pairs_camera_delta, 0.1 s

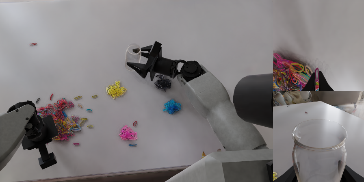R -12 -117 1011, -93 -28 25, 36 -85 39, 54. L -284 152 899, -4 41 91, -90 37 -21, 5. Camera 938, 7 -39 -92

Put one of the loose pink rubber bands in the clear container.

R: position x=+1 y=+1 z=+2 rotation rx=-0.4 ry=+0.3 rz=+0.1 grip=-4 | L: position x=+7 y=-20 z=-21 rotation rx=-0.8 ry=-1.3 rz=-2.2 grip=-3
